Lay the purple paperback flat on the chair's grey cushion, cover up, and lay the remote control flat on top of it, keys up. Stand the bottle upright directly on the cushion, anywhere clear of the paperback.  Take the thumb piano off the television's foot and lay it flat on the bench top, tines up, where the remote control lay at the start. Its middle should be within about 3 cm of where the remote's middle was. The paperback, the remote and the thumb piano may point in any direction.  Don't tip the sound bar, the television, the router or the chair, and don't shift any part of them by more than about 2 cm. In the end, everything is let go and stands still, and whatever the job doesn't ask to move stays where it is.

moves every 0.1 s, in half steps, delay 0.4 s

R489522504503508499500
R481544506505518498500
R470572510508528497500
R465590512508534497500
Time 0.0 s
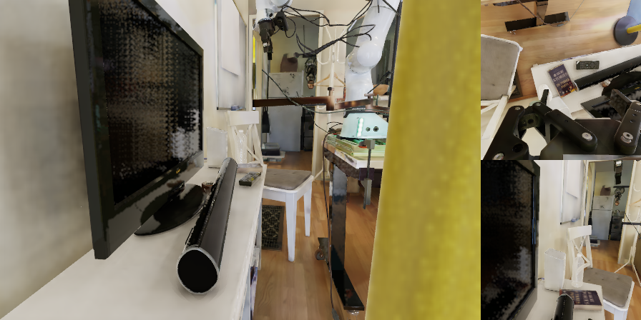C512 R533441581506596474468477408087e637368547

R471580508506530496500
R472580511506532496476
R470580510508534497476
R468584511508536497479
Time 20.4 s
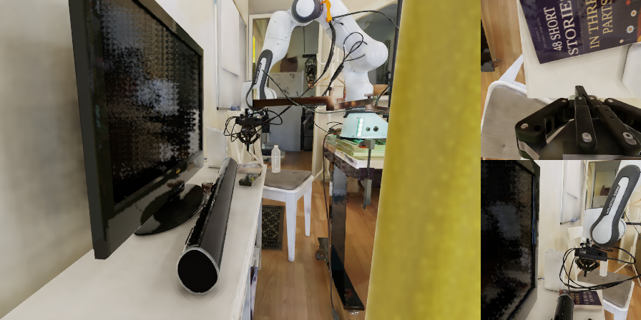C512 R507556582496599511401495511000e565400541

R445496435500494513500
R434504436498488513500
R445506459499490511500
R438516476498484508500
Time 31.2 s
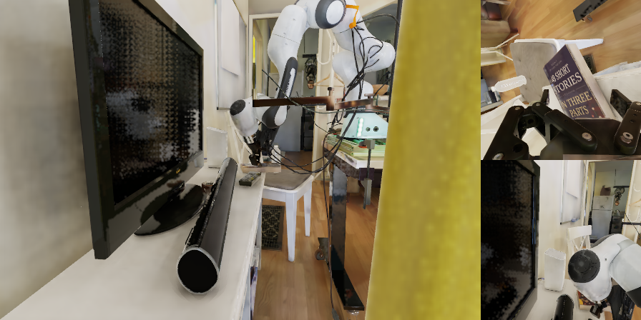C512 R529562549533567566468574441087e570415499

R543526499522450496500
R529542505521454495500
R518554513519456494500
R500564527516464495500
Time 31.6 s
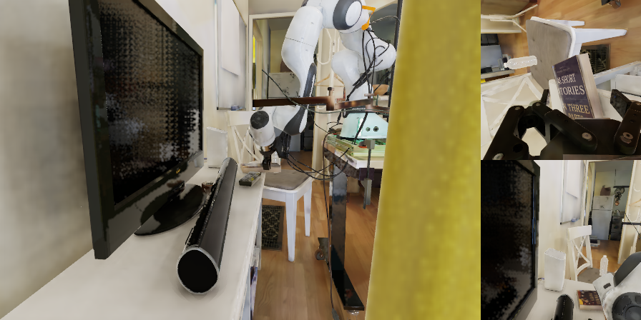C512 R536563546518556581485583446087e578419487

R488570538512468495500
R475568550508476497500
R471558555504482497500
R478546545501486498500
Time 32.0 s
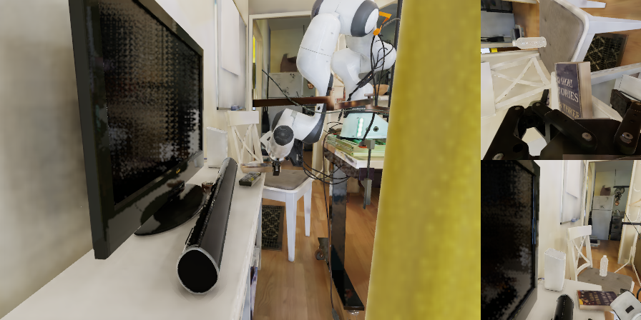C512 R540567546502546589498589454087e584427478

R483534538499490497500
R490526533496494498500
R494522530495496497500
R499520529495496497500
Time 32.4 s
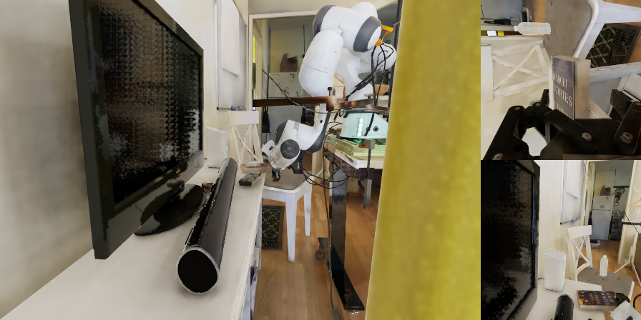C512 R536574553494541591503591459087e584437475

R503522526493498496500
R505522525493498496500
R508522524493498496500
R508522524493498496500
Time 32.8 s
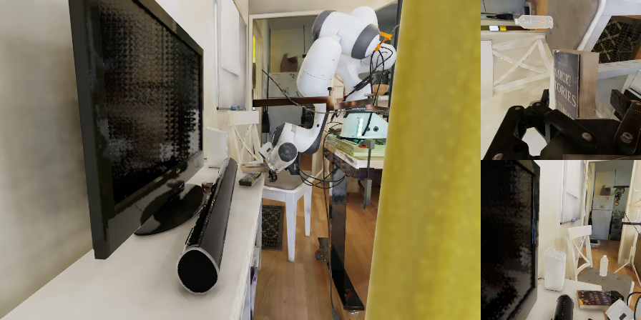C512 R533574558492539592503592461087e584441475

R510522521493498496500
R513522515494498495500
R514522512494498495500
R516522508494498495500
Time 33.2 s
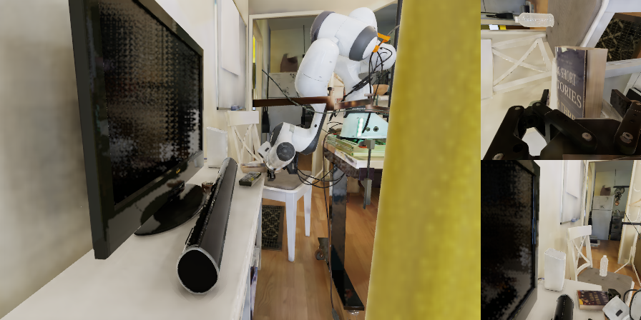C512 R532574560492539592503592461087e583442475

R515522505493498496500
R515522505493498496500
R515522505493498496500
R517518506494500495500
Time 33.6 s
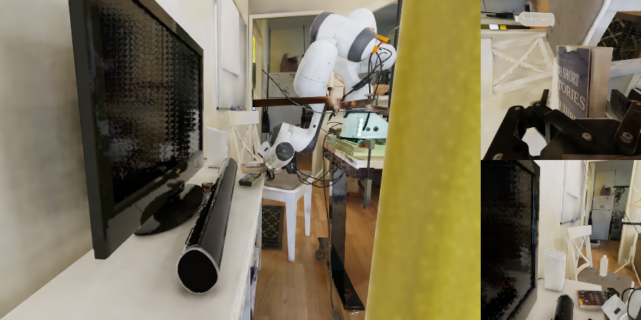C512 R532575562492539592503592461087e582442476

R517512506496502496500
R513506502
R508500497
R503496495
R501494494
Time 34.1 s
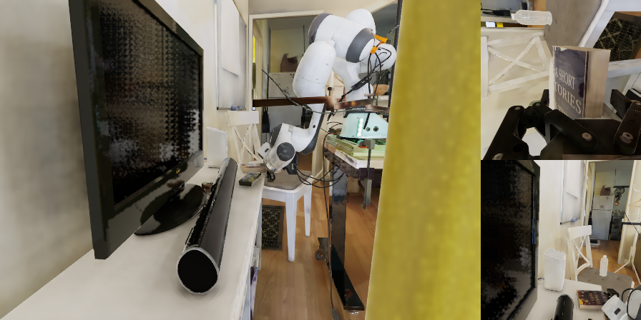C512 R533577563491541591505591459087e581443477

R501494494
R500492496
R501494498
R502494501
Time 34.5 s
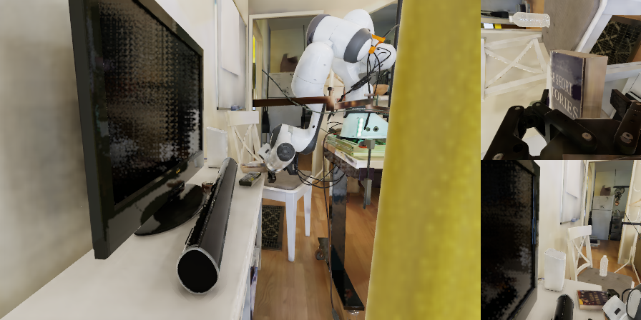C512 R533578563492542590505591458087e580443477

R502496501
hold
hold
hold
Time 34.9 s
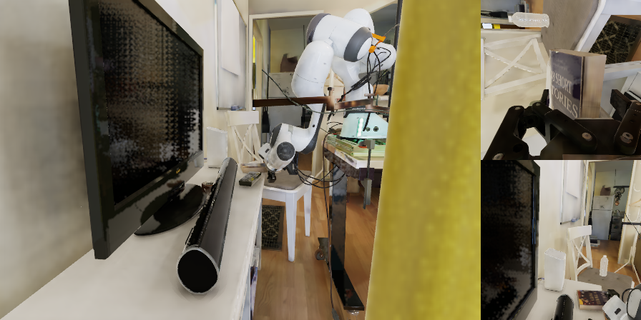C512 R533578562492543590505590457087e580442477

R499490502502498501460
R498480504502498501460
R499470506502500501460
R497460505502500501460
R495454506502500501460
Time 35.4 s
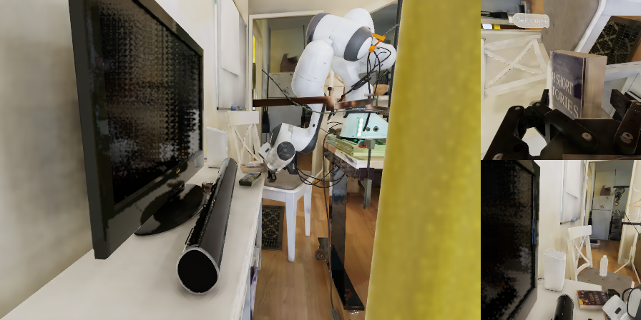C512 R534577562492543590505590457084e580441477

R495450506502498501460
R494450508502498501460
R496454507500498500463
R498470504498498499467
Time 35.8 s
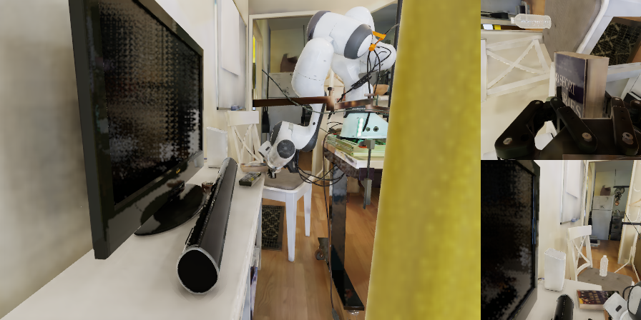C512 R534574563493543590505590457043e580439478

R498486499498498499470
R496492498498498499470
R496492500500498500470
R493492501
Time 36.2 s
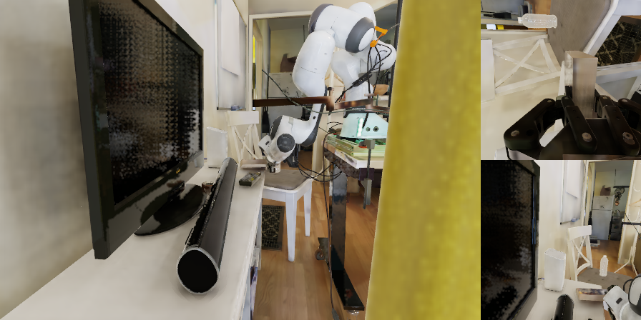C512 R534568564492542591504591458029e581434478

R493492501
R493492501
R495494502
R496494503
R497498501
hold
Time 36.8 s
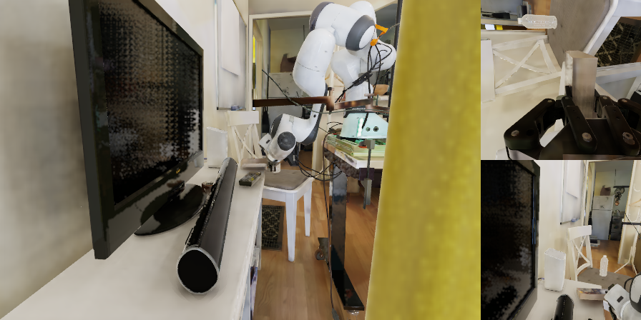C512 R534568564492542590504591458029e582433478

hold
hold
R502486501
R501470503
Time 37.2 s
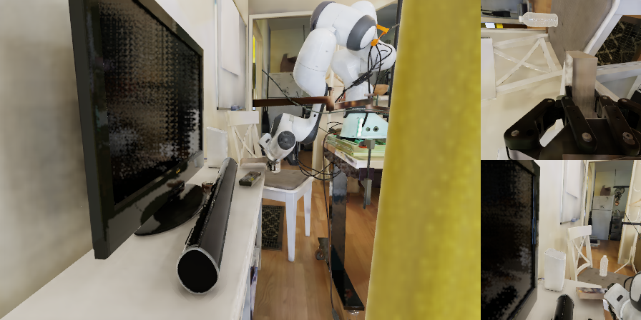C512 R533567564491542590505591458029e582433477

R506444510
R510424516498502499490
R515400528
R521382535496504498490
R526370546496506498490
R530362551494506499490
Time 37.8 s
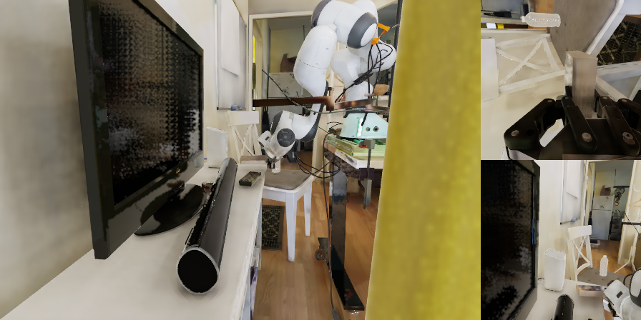C512 R533562566492541591504591459029e584428478

R536368558492506498490
R539376562492506498490
R539402564492506498490
R536426567493506501490
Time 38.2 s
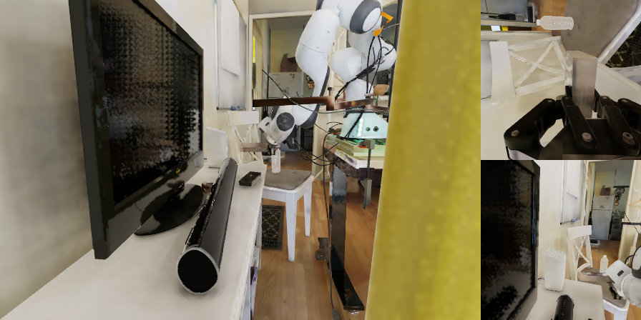C512 R535544573494541591503591459029e588415481

R526448560493504501490
R521464566
R515472572498502504490
R514478580
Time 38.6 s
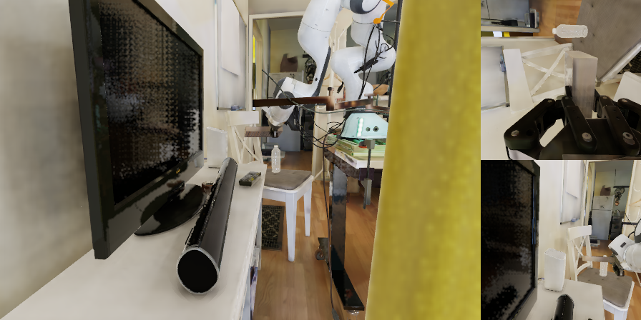C512 R541527584497543590503590457029e592401487

R512484589502502505490
R509488598502504505490
R505490606504504506490
R496490585506502505490
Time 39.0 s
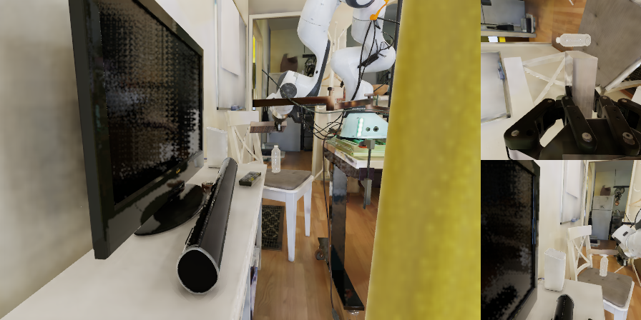C512 R547524594500546589504589454029e592397492

R495490587508502506490
R493490590508500506490
R493488604508500506490
R487488589508500506490
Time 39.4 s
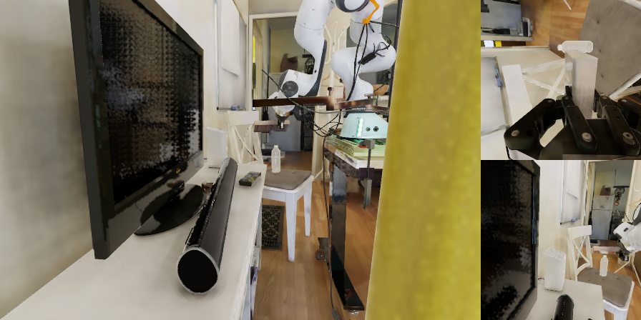C512 R553523606502549587502587451029e587400493

R486496596509500504490
R487506598509500504490
R487510598509500504490e420584536
R490528600508500502490e415568563
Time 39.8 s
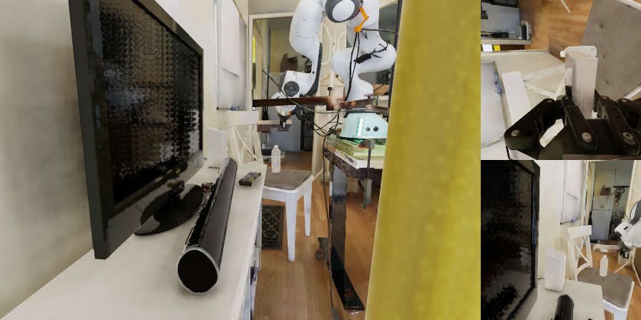C512 R558524616504550587501587450029e580407493

R492550597505502503490
R487556581
R482568572504500504490
R478578563505500503490
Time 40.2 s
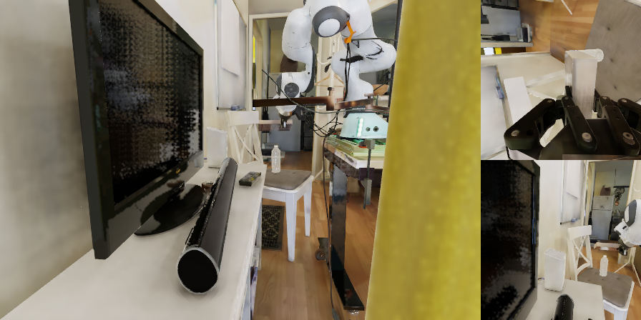C512 R561525626505549587500587451029e571415497

R477586555505498503490
R479594552505498503490e448566573
R483600552507498504490e450572573
R486606551505500503490
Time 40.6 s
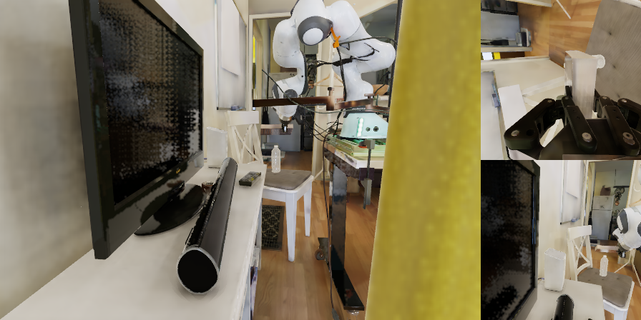C512 R564534634508550586498587450029e562420507

R485582544
R488582543
R488588543504500504490
R490600542504500504490e471580562
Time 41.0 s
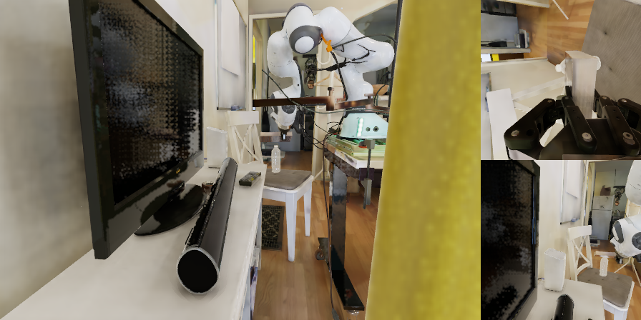C512 R564546638508550586498587450029e556427516

R492586538504500504490e477568555
R498592539504502504490
R500596540504504504490
R500606540503504504490
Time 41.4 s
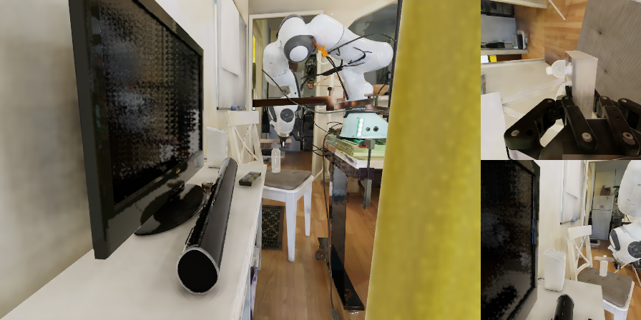C512 R563557641509550586498586450029e552434522

R500590536
R503596535e491574563
R505602536503504504490e494572571
R506612537503504504490
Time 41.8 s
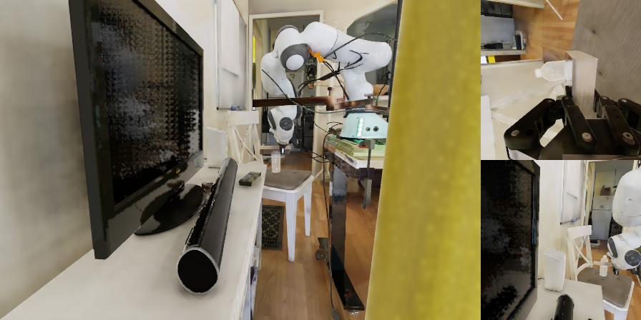C512 R564567644510550586497586450029e550442529

R507616535501506503490
R508612533
R508604529e507564580
R507584521e506544572
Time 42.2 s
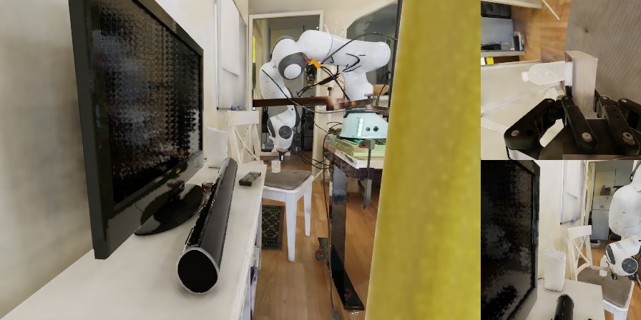C512 R564578647510551586496586450029e549450535

R507574517
R506562514
R504556513
R506552510e509522554
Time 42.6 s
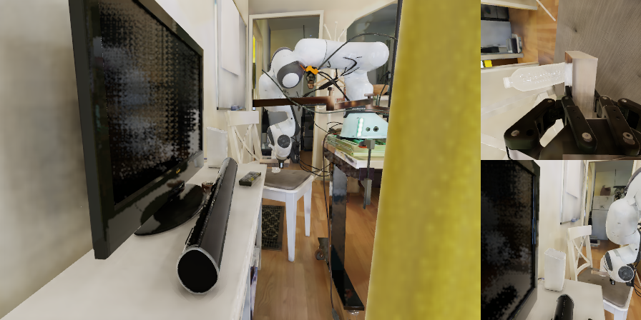C512 R564590650511550586495586450029e549457542

R510550507e510518556
R512550504
R511546505
R506544505
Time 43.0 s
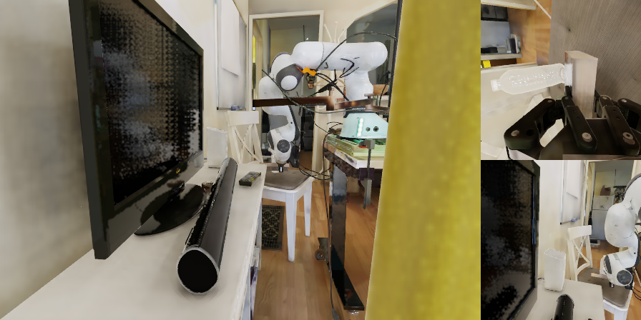C512 R564595652511550586495586450029e550460548

R505542503e510514547
R506538501e510514543
R509534500
R508526502
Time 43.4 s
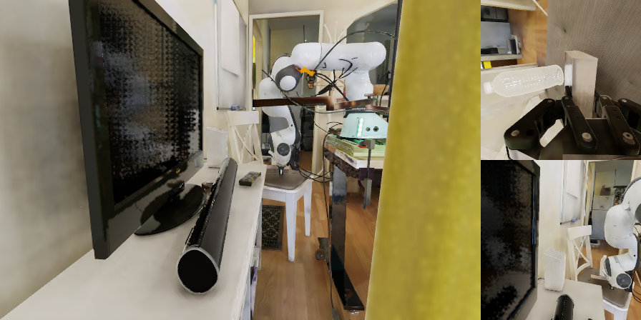C512 R565598652512550586494586450029e550461552

R505522503
R504520500
R504514500
R503508499
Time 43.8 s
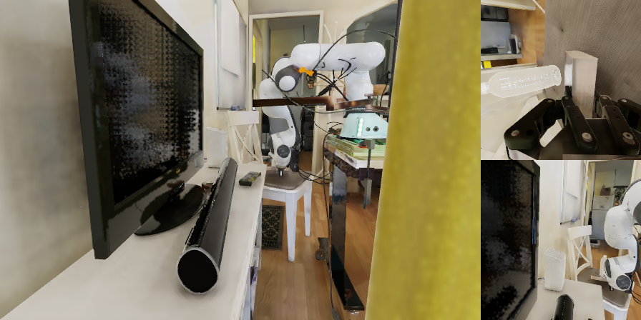C512 R565601652511550586495587450029e551461555

R502504501
R501504498
R501504498
hold
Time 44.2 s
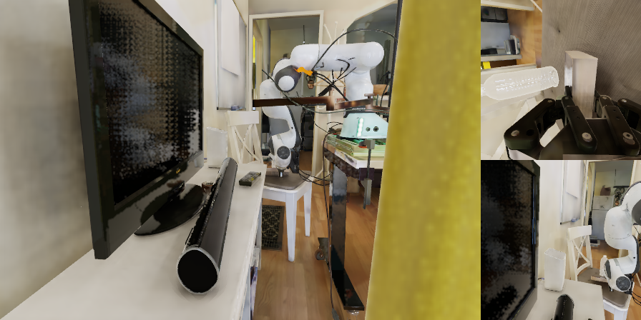C512 R565603653512550586494587450029e551462558

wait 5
R499500497500502500540
R499500497500502500540
R499500497500502500540
R501500498500502500540
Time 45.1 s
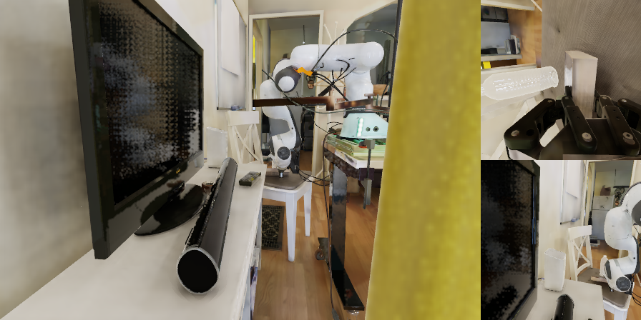C512 R565603653512550586494587450029e552462558

R503500499500502500540
R503498499500502500531
R503498499500502500521
R503498499500502500511
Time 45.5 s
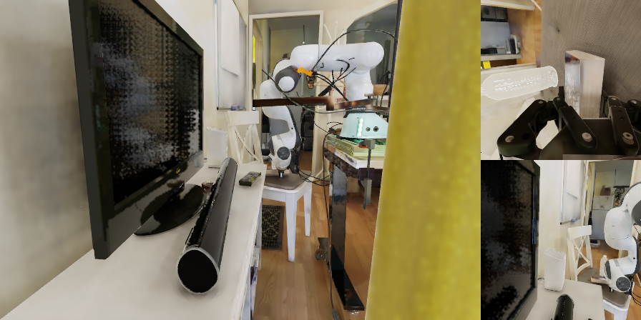C512 R565603653511550586494587450057e552463558

hold
hold
hold
hold
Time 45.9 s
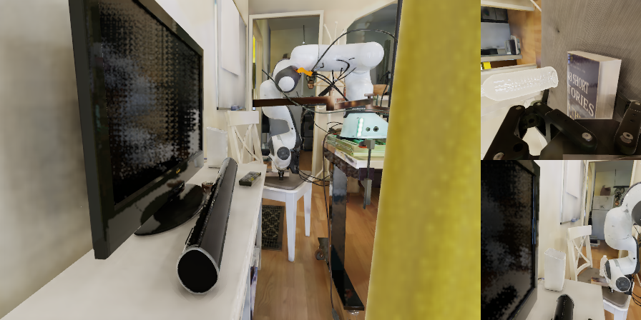C512 R565603653512550586493587450087e552463558

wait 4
R498498486
R498498472
R495488457
R495478444e491460482
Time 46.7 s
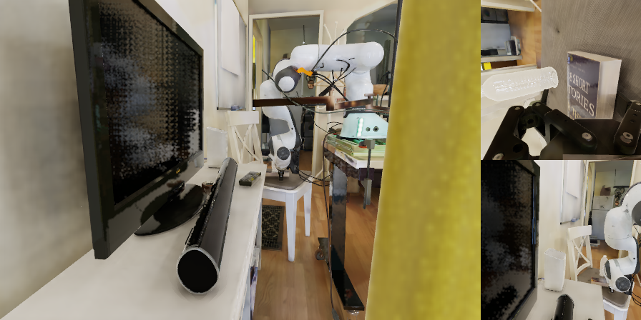C512 R565603653512550586494587450087e552463558

R491454433499502502500e489432477
R492432427498506504500
R489408419497512510500
R490392412496518513500
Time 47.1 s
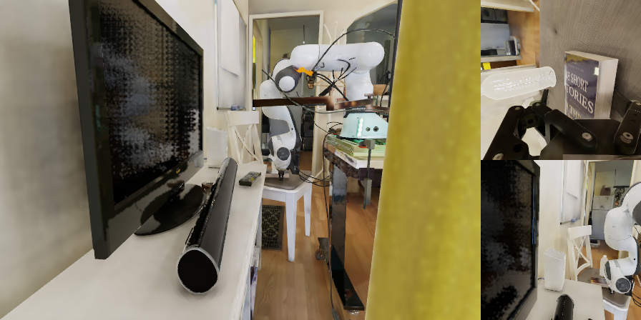C512 R565604649512551585494586450087e551461555

R490390399490526520492
R491392388487534527492
R494406387484536528494
R494416392483538530500
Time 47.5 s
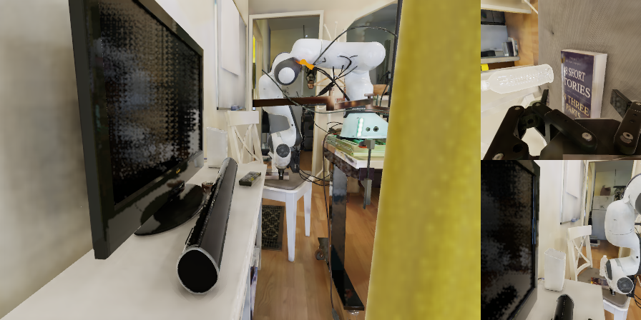C512 R563596638514553584491585448087e550451551

R497430407485534526500
R495436411487534527500
R495440412487534527500
R492446418488530525500
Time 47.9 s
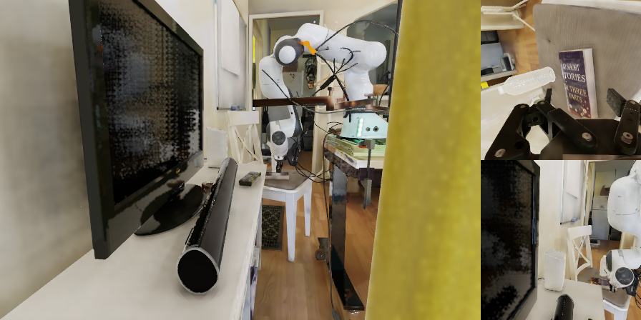C512 R560585623520560578473580446079e551434547

R486448417487532527500
R480450414487532527500
R478456422488530525500
R471460419487532527500
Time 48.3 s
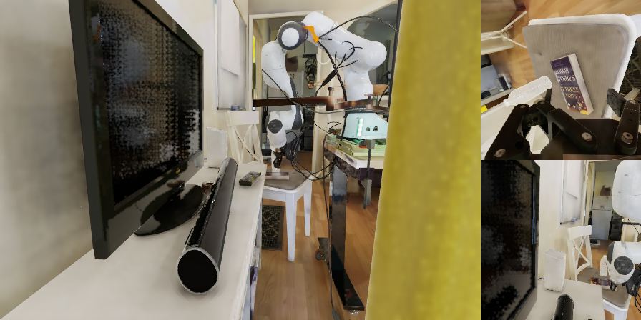C512 R559578610524567570456572446079e554421547

R467466419487534527500
R468470426488532525500
R463474426488532525500
R460478424485534526500
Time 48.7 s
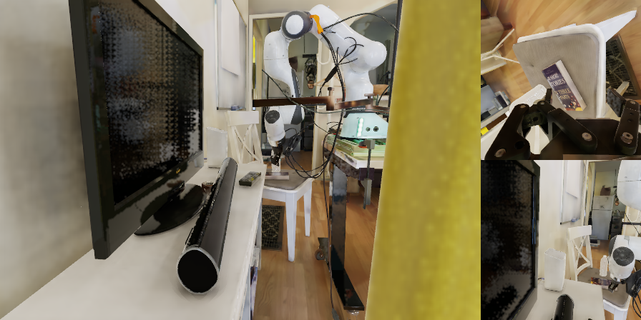C512 R556573598525574562441562449079e558412546

R460480428486532524500
R458480428485534526500
R455480424487534527500
R457480429488532525500
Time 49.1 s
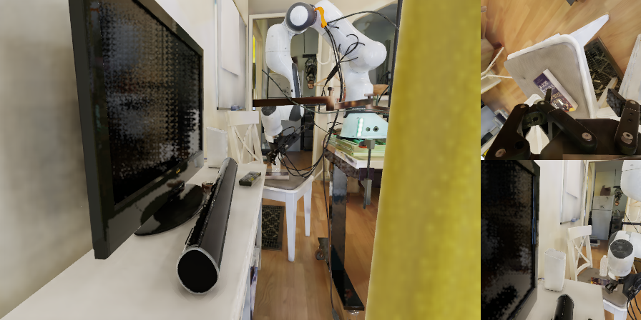C512 R550571585525581553428552454079e561406546

R456480427488534525500
R455480424488534525500
R457480429486532524500
R455480428486534524500
